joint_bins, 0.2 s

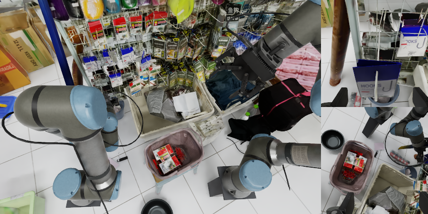R joints -38 -57 -92 -98 107 -82, 220 -184 924, -1 50 -86, 67 64 36, 87. L joints -93 -110 -152 43 109 -15, 460 318 491, 77 29 -57, 36 -93 1, 87. Camera -112 28 1367, 51 -3 -86, -4 -100 1

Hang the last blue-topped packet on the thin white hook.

128 128 128 128 128 128 255 123 156 120 93 128 120 254
